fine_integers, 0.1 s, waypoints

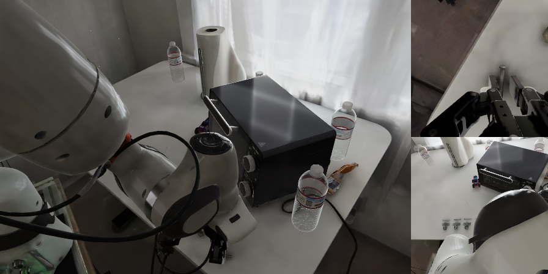R 355 -231 13, 0 0 -100, 65 76 0, 23. Camera 190 -541 647, 35 70 -62, 86 -51 -9
35520,-23074,1300,-10949,-29401,-19,2254

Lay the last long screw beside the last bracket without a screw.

35448,-23066,1320,-11101,-29341,4,2172
